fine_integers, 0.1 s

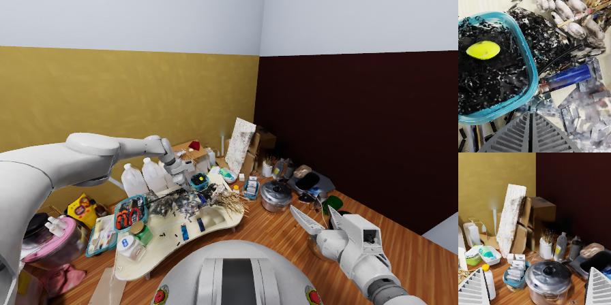R 336 -262 271, 94 -1 -34, -1 -100 1, 119. L 617 265 47, 8 -24 -97, -96 -29 -1, 0. Base. Camera 36 24 706, 84 0 -55, 0 -100 0
33608,-26228,27078,25681,-37,17937,11911,61677,26503,4683,23952,-17727,3101,14,0,0,0

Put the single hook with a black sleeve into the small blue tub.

33604,-26229,27089,25677,-38,17939,11911,61410,27168,7495,24391,-17691,3349,0,0,0,-1
